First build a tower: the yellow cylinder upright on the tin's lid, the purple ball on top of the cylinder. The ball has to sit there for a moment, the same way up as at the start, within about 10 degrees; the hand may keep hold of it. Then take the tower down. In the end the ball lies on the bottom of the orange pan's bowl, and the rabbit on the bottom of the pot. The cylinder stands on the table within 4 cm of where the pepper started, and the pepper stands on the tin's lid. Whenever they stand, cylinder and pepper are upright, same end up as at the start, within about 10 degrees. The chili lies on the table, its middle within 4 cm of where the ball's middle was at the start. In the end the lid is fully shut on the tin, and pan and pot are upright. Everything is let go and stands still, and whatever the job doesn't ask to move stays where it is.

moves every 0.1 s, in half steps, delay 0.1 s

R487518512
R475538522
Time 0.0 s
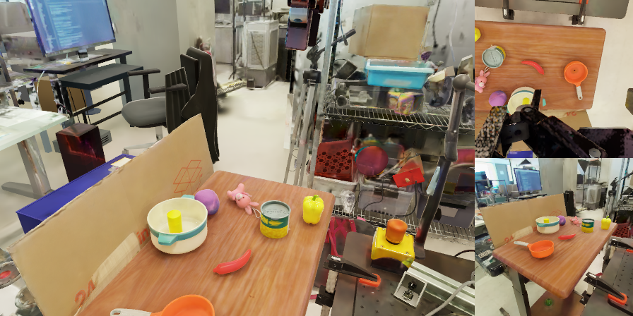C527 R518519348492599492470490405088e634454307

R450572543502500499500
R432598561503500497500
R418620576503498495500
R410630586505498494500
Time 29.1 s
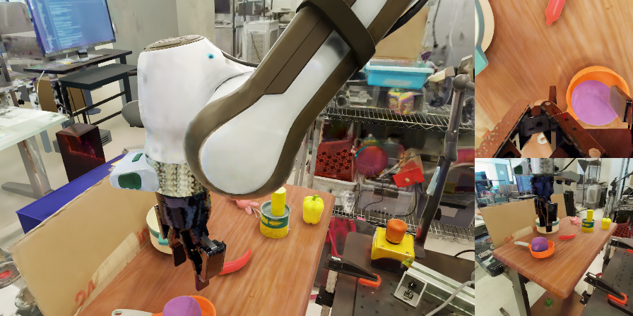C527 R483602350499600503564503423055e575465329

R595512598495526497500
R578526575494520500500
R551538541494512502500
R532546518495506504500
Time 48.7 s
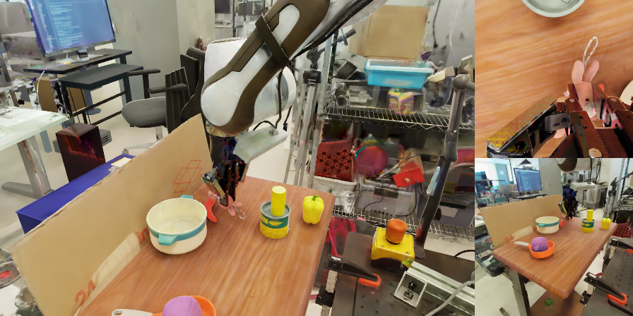C527 R493608409500600500439500420022e569477346

R408410427
R397444424
R406482435501504496490
R417508451502504493490
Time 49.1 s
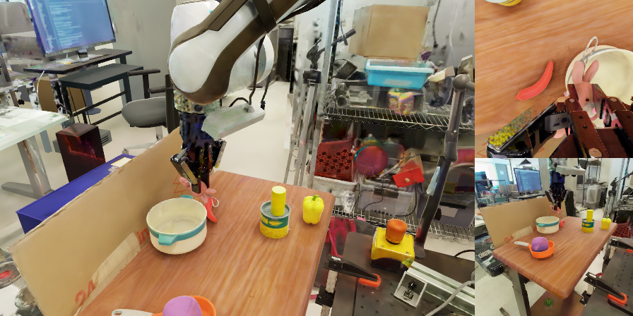C527 R478595397498600499440498420022e569474341

R445530476502504493490
R467544495502504493490
R486532508503506495490
R495514512503506497490
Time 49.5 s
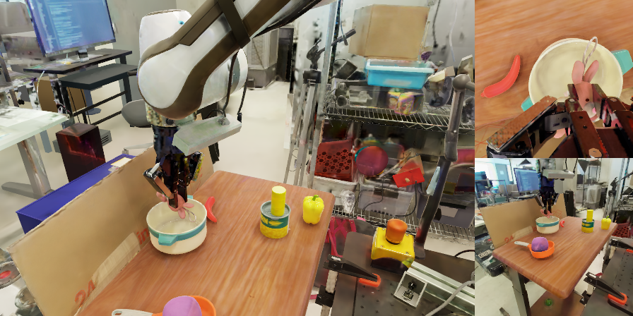C527 R470600391499600498440498420022e564478340

R497496511506504498490
R497486511506504498490
R499482511506504498490
R501484510504504499490
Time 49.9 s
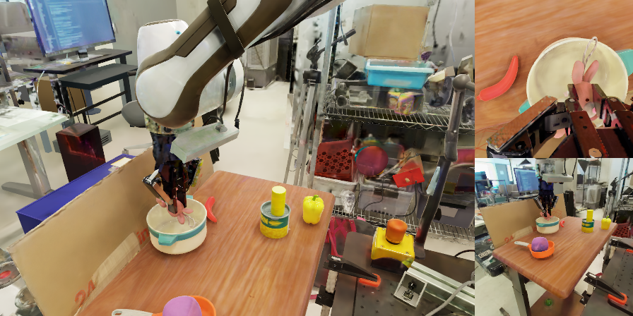C527 R469602391500600498440499420022e562481341

R504488505
R505492503
R509494502
R508494500
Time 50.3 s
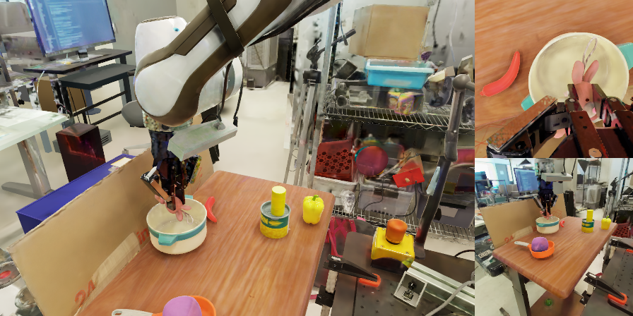C527 R468601392500600500439500421022e562480341

R508494498
R505494496
R505496496
R503498497
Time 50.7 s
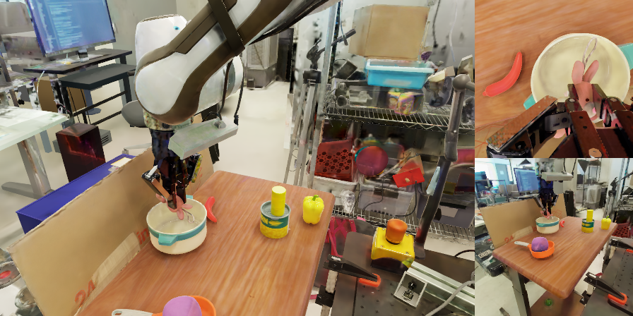C527 R469600393500600500439500421022e562480341

hold
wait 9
R499518496
R496536493
R496560495
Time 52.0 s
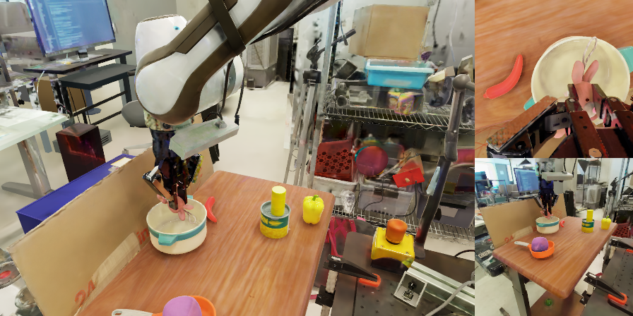C527 R470601392501600499439500421021e562480340

R491578498
R487588504
R483590507
R481578507
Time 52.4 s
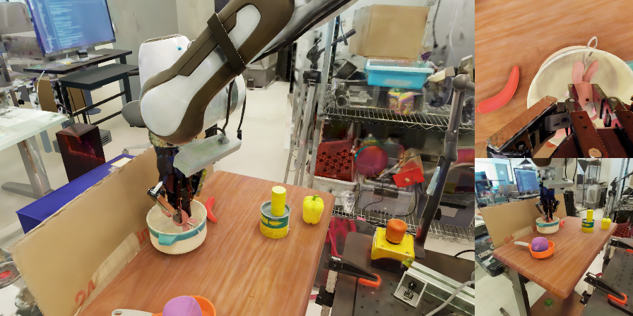C527 R471609390503600499439501421021e560483341

R479564508
R477542509502502506519
R477524509502502506519
R476514509502502506519
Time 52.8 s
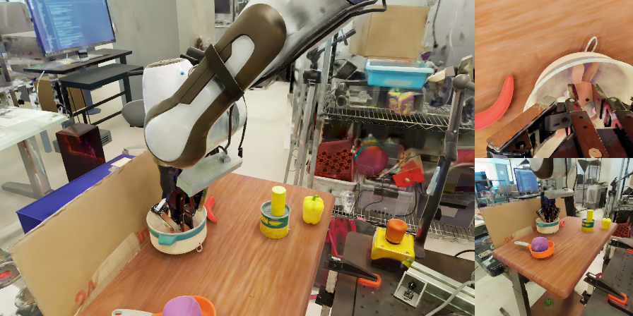C527 R472617390503600499439501421025e558486342

R477510507501502504511
R477510507
R477512509
R479512508
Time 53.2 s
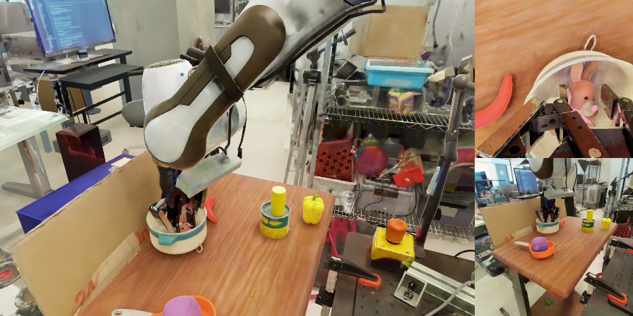C527 R471617391502600500439501421040e557487342

R485512506
R490510503
R494506502
hold
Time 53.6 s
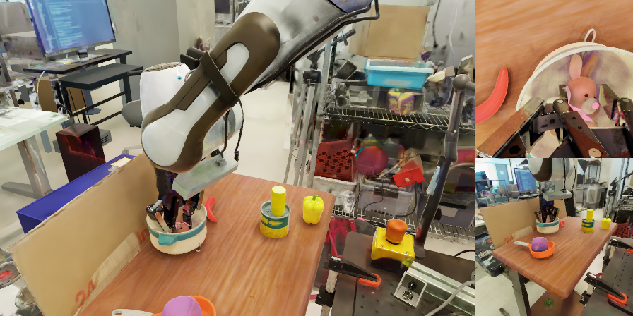C527 R469619391501600500439501421040e556488343

hold
R507484494
R516472489
R518458491
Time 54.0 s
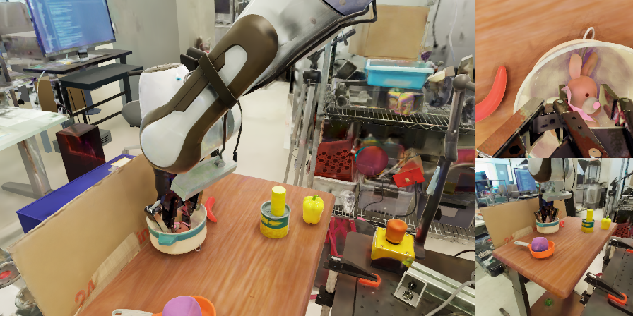C527 R468619392501600500438501421040e556489343

R518444491
R528424490
R542412488
R569402488
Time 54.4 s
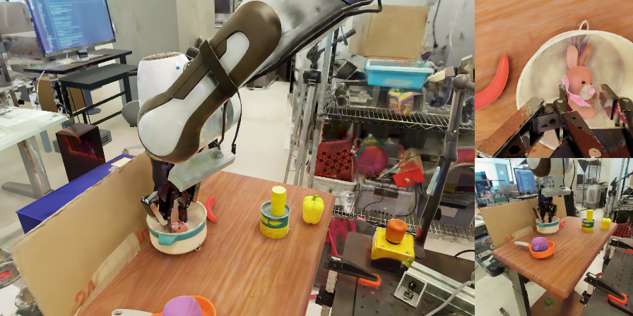C527 R467613393499600501438500421040e558486342

R591396491496498495500
R629398494496498495500
R660402498496496495500
R687414498494496495518
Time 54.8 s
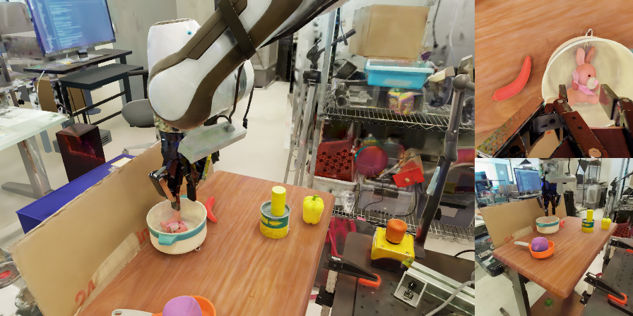C527 R474600395499600502437501422040e565477340

R701422498494494495518
R700434494494494495515
R693442490497494497505
R673460486498494499500
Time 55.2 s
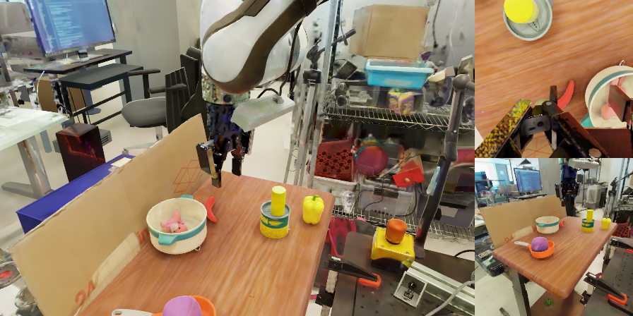C527 R497590400500600501436501423058e580465336

R655476482498492499500
R617504481499492498500
R582526481500492500500
R551526481502492499500
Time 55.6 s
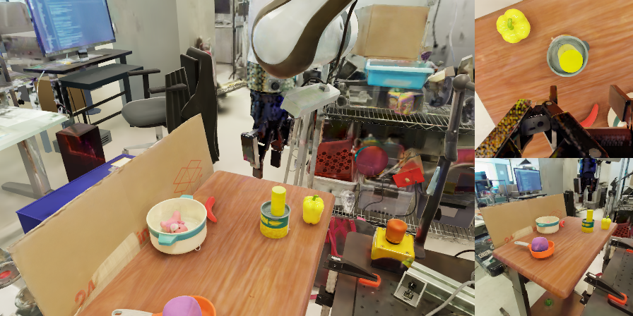C527 R516587400500600499435500424058e591459333

R533520484502490499500
R525508486502492499500
R520502490502492499500
R520500490502492499500
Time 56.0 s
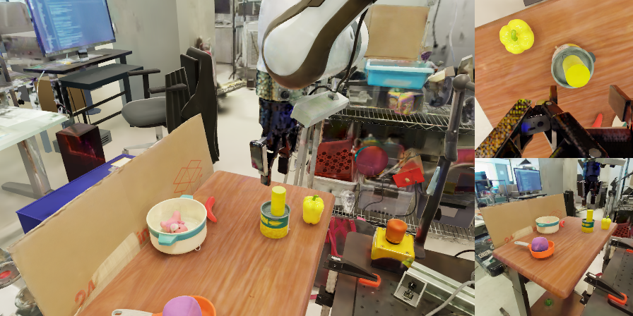C527 R519590399500600499436500423058e592459333

R520498490502492499500
R518498491502494499500
R515494494
R512494497
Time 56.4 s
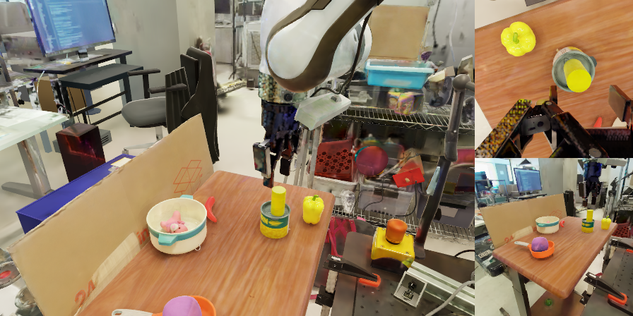C527 R520590399501600500438500422058e593458332

R506494498
hold
hold
R496504501
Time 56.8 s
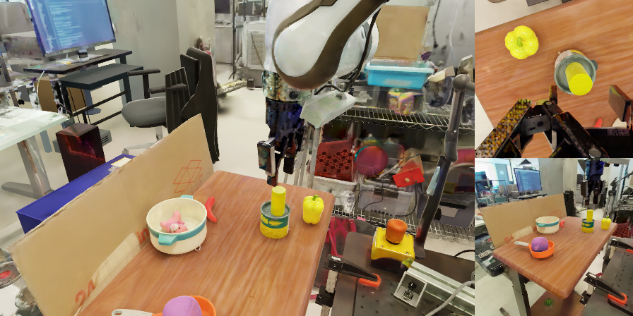C527 R522589398500600500438501421058e595457331

R496504501
R496504501
R497504503
R497504503
R499504502
R497504503
R497504503
R497504503
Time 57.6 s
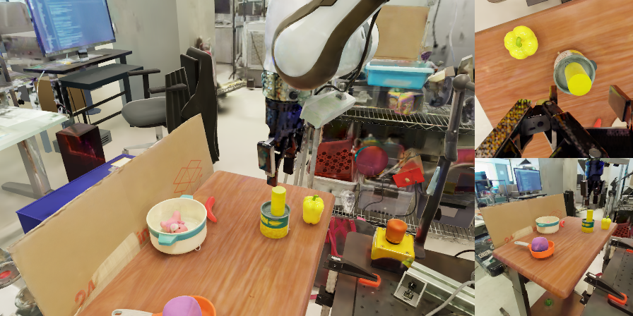C527 R522589398500600500439501421058e595457331

R497502503
R497500503
R497498503
R497498503
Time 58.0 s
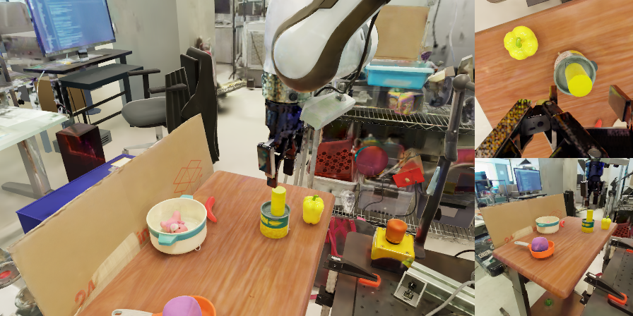C527 R522590398501600500439501421058e595458331

hold
hold
hold
hold
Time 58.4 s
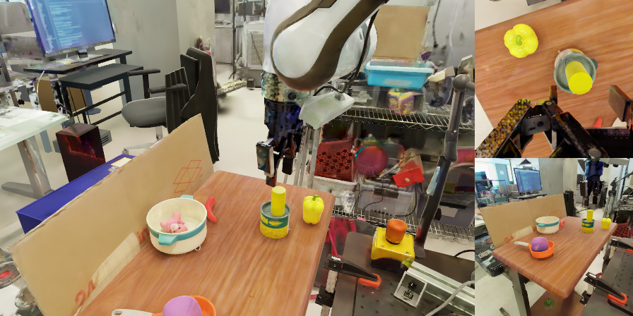C527 R521590398500600501439501421058e594458332

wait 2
R499516498
R496534501
R496554501
R494570502
R494566500
R493558498
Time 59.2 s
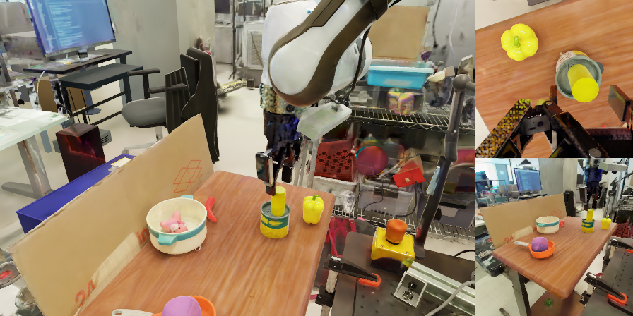C527 R522596399502600501439502421058e591460334

R495536497
R493516498
R494502500499500504460
R494496500499500504460
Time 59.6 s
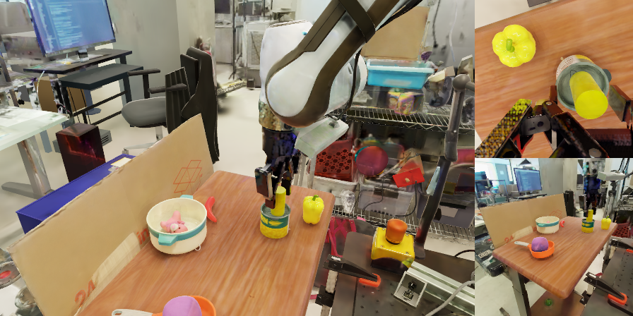C527 R522603399502600501439502421057e587462336

R493494498499500504460
R495496497499500502460
R497496497499498502465
R499498498499498502471
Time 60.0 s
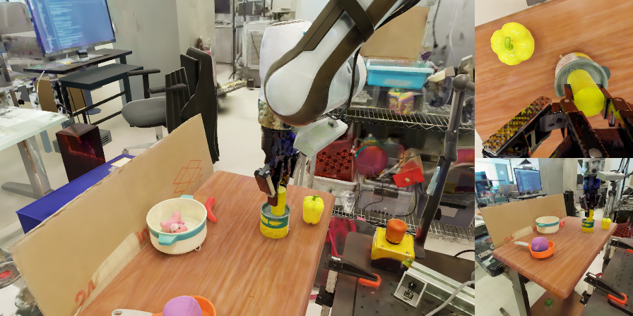C527 R521603399502600501438501422030e587462337

R501498498499498502471
R502498499500500500471
hold
hold
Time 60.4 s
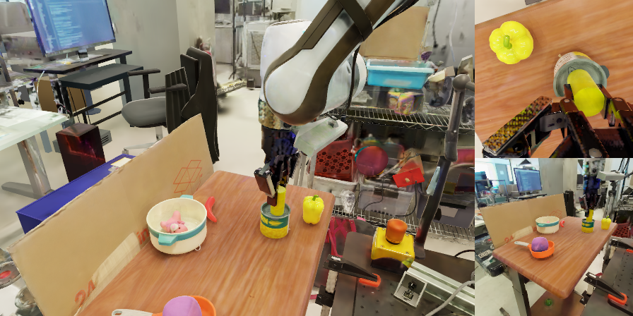C527 R521602399501600500438500421030e587462336

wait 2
R509486493
R513474488
R514454498
R519438507
R527444551
R534456596
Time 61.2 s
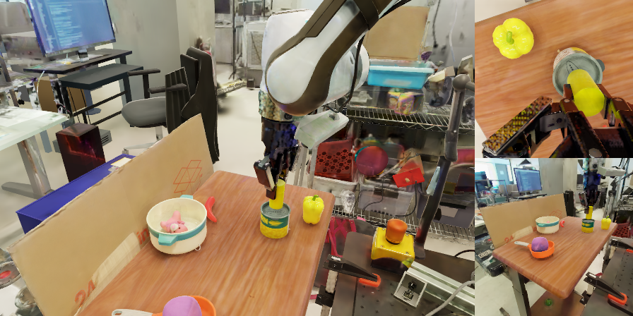C527 R520597400499600501438500421030e589461335

R537496629
R535536642498498494490
R522580612496498495490
R508610579494498493490
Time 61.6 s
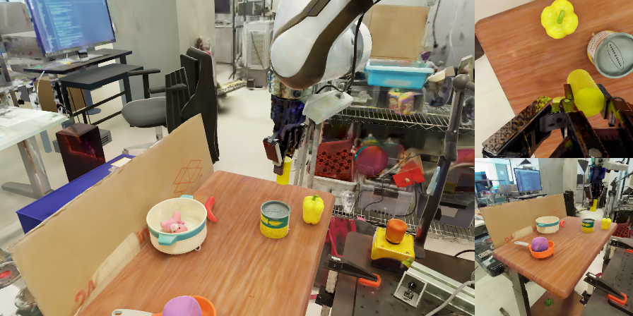C527 R526594416498600502438501422030e590462339

R494612545496498495490
R487600527
R484566517
R485536513
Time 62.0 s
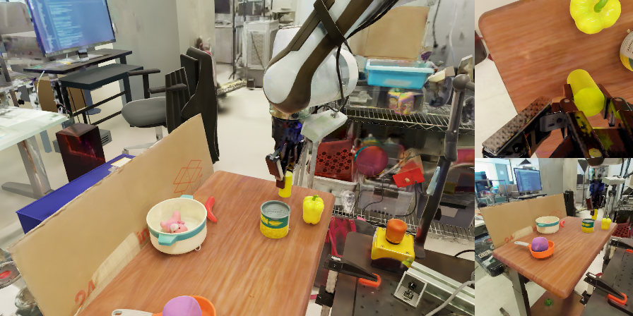C527 R528608422501600500438501421030e582469347

R487514512
R489504512
R492502509
R495506506
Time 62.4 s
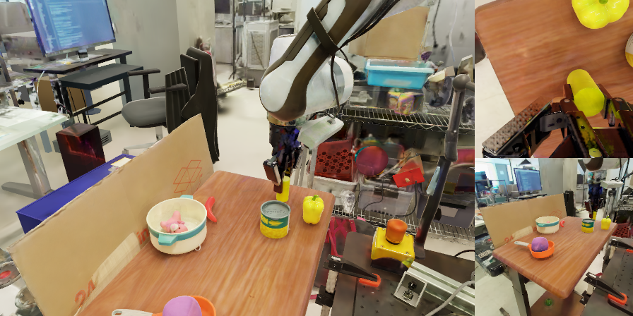C527 R526610423501600500438501421030e580471349

R499508502
R501508502
R501506502
hold
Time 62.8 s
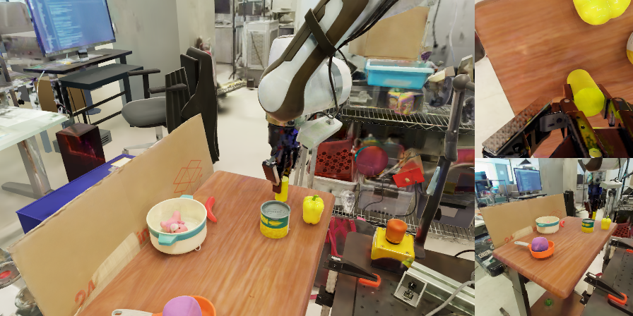C527 R526611424501600500439501421030e580471350

hold
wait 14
R498510501
R495524504
R495524504500500500527
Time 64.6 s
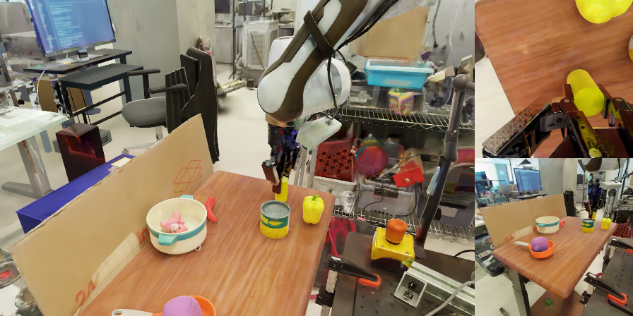C527 R526612424501600500439501421030e579472350

R495524504500500500527
R493518506500500500527
R493514506500500500518
R492512509501500502509
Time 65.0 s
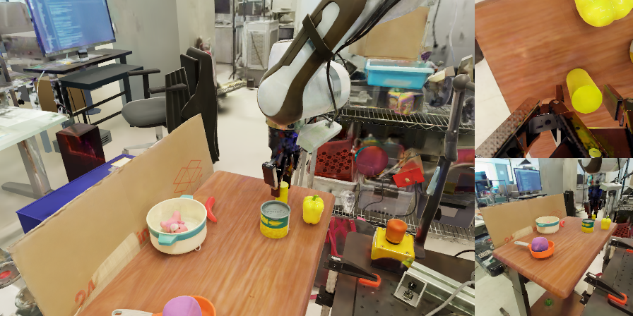C527 R526613424501600500438500421052e579472350

R491510507
R493510506
R495508504
R497506503
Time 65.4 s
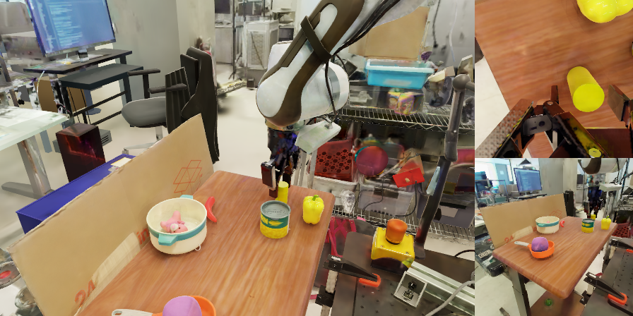C527 R526614424501600500438500421056e578473351

R496502501
hold
hold
R504488493
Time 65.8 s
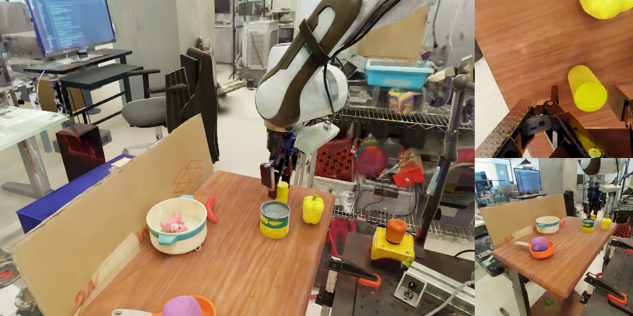C527 R525615425500600500438500421056e578474351

R511478487
R511456487
R512434484
R529408469499508498500
R548392449497514497500
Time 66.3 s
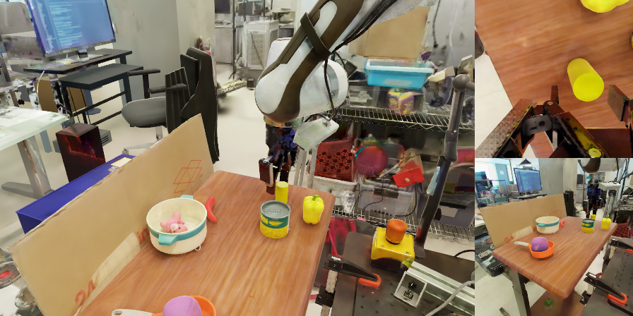C527 R524611426499600501438500421056e580472350

R579402421496532495518
R604420397498548494518
R612456389498550492515
R607486388498546494505
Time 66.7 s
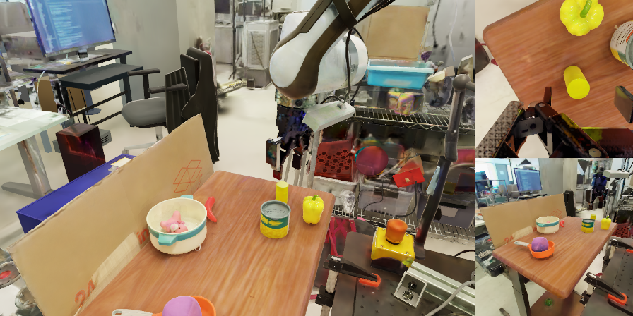C527 R531599420498600500427499431072e588464343

R579514413499532496500
R556532440501520498500
R535528463503510497500
R522516477503508495500
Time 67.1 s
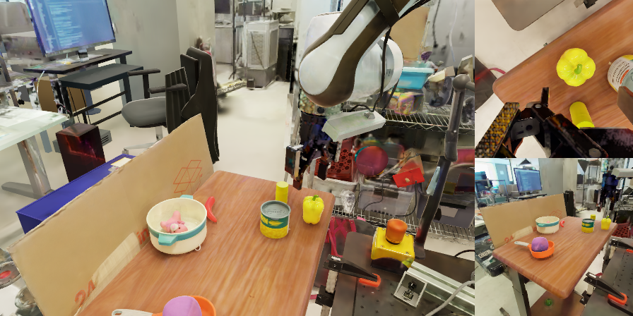C527 R541601409499600499418499443074e594459337

R514506483501506496500
R511500488501504498500
R512500490
R512500490
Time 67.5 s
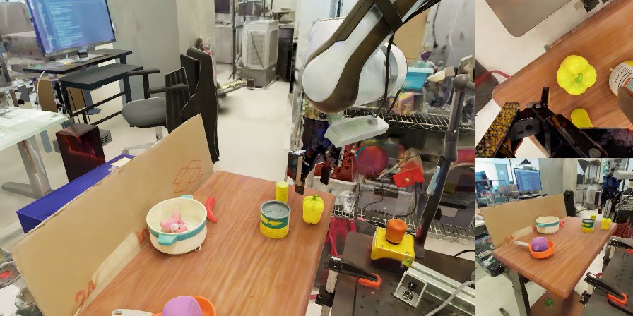C527 R541602408499600499417499444074e594459337

R512500490
R508498491
R507496494
R503494497
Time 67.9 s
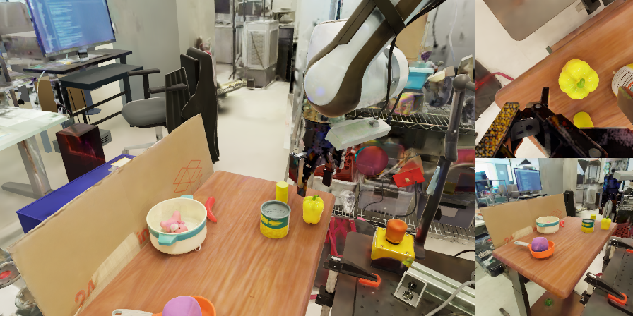C527 R543603407500600499417500445074e594459337

R502494499
R502496499
hold
hold
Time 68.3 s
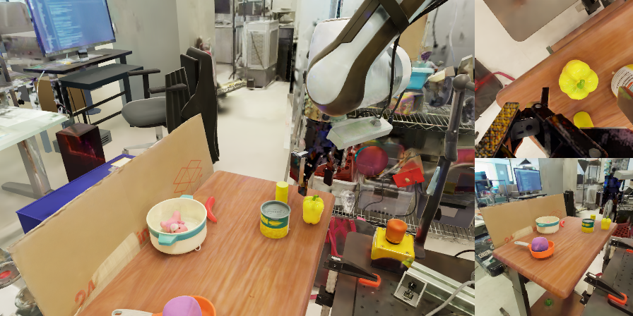C527 R543602407500600500417500445074e595459336

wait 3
R497528505499502498500
R494556508499504498500
R494576508
R493588506
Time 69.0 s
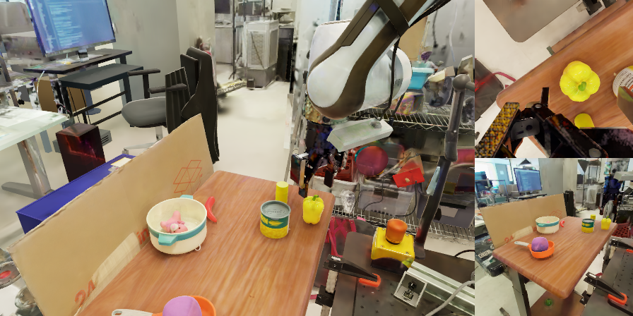C527 R543604407501600500416501445074e594460337

R491570505
R487546504
R485524506499500502460
R484510509499500504460
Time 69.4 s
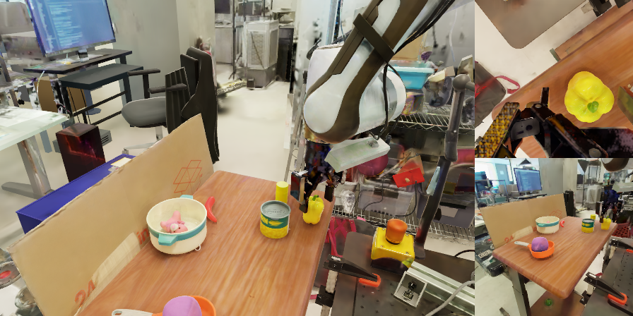C527 R545613407502600501416502446073e588463341

R484506509499500504460
R485506506497500503460
R487508506497500503460
R493508506498500501460
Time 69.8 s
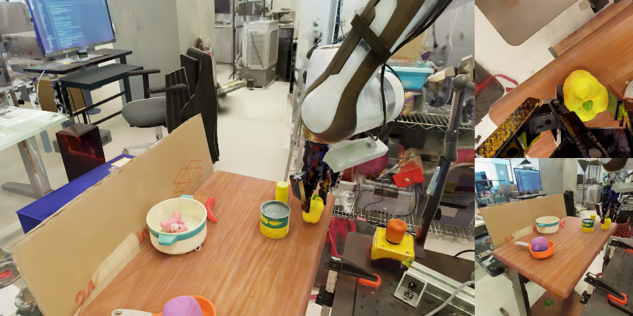C527 R543613407501600501415501447047e588463341

R499508504498498501460
R502508499498498499460
R503508497
R503508497
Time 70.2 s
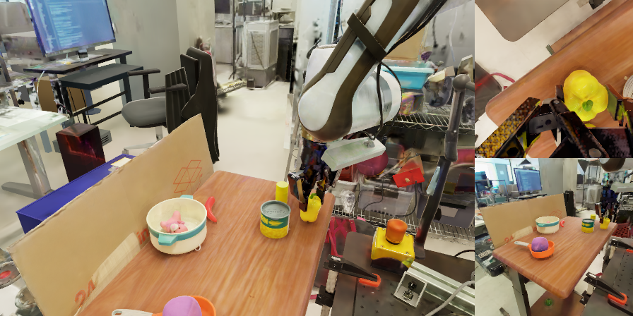C527 R542613408500600501416500446047e588463342

R503508497
R503508497
R507496490
R514484483
R512460484
R512434482
R491398477
R474366474
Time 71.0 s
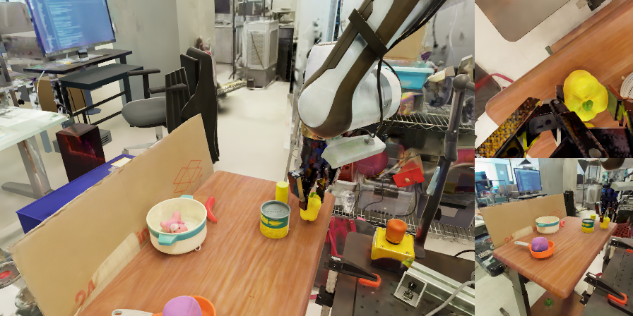C527 R542611408500600500416500445047e589462340

R437372462
R411390451
R406436448
R409478451501504496490
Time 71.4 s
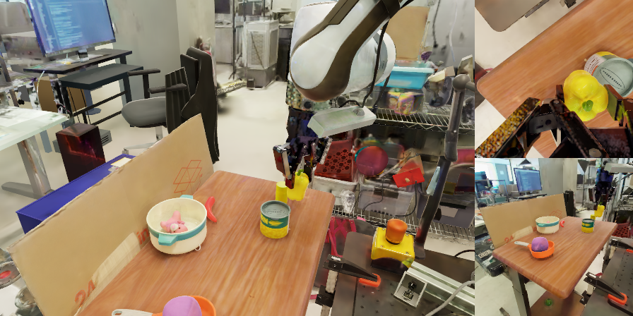C527 R530595404498600499417498445047e594458334

R443516467502504493490
R470540484502506491490
R491536498502506493490
R500520506503506495490
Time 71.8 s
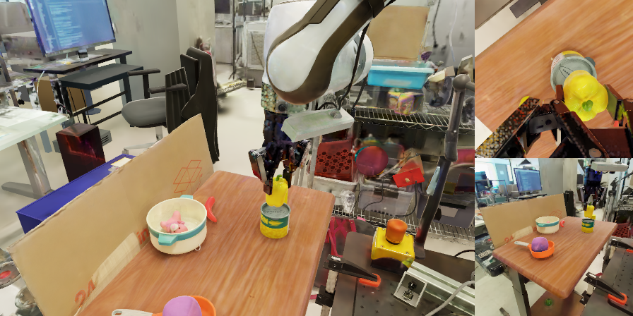C527 R521596398499600498417498444046e591459333

R498504509503504497490
R498492507504504499490
R499488504504504499490
R501488504504504499490
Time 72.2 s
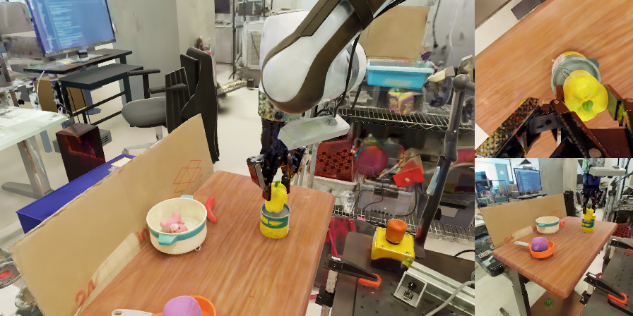C527 R520599398500600498417499445046e588461335

R504490501
R504492501
R506492498
R505494496
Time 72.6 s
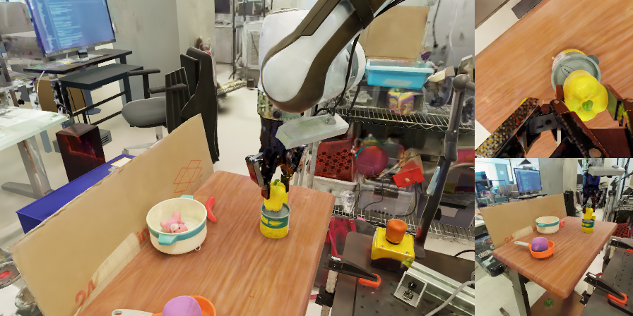C527 R520598399501600499416500446046e588461335

R505494496
R505498496
R507500496
R507502494
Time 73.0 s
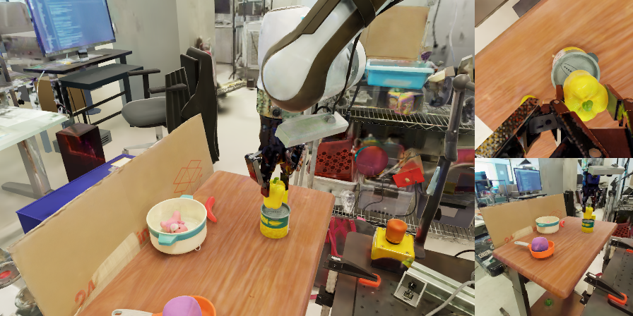C527 R520597399501600500416501446046e588461334

R507502494
R503500497
hold
hold
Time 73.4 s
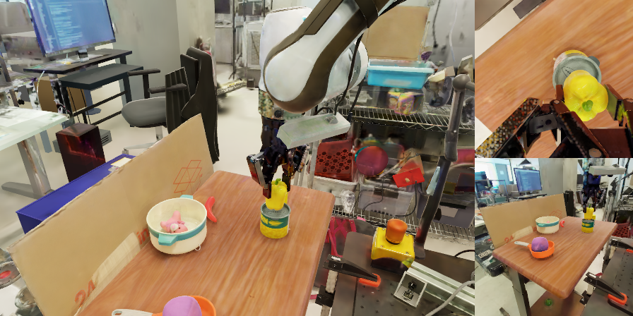C527 R520598399501600500416501446046e589460334

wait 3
R496514501
R494528502
R492528502500500500526
R491526505501500502526
R489522505501500502526
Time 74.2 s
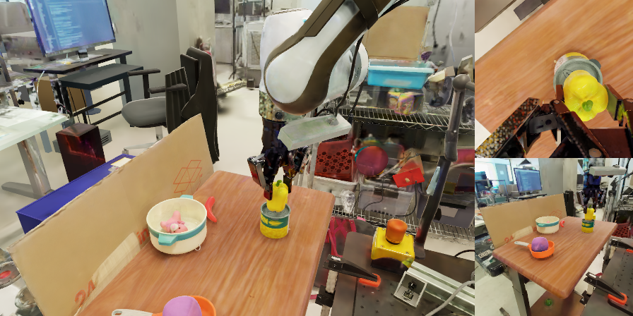C527 R521599398502600499416501446050e588461334

R487516506501500502519
R487514506501500502509
R487514506
R487512506
